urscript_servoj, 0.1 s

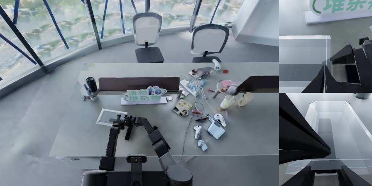R joints -42 -4 33 -44 -9 50 17, 522 137 39, 21 85 -48, 97 -24 0, 36. L joints 13 -3 -6 95 9 -5 -52, 516 147 80, 80 -21 -57, -22 -97 5, 1. Camera -52 -12 1211, 62 0 -79, -1 -100 0
servoj([-0.7288, -0.0748, 0.5772, -0.7659, -0.1633, 0.8688, 0.2965]) # right
rq_move(163) # right
servoj([0.2248, -0.0568, -0.1017, 1.6547, 0.1573, -0.0897, -0.9137]) # left
rq_move(253) # left

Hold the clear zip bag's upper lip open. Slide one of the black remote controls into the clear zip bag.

servoj([-0.7360, -0.0905, 0.5835, -0.7397, -0.1571, 0.8637, 0.2877]) # right
rq_move(255) # right
servoj([0.2242, -0.0566, -0.1025, 1.6551, 0.1542, -0.0893, -0.9128]) # left
rq_move(255) # left
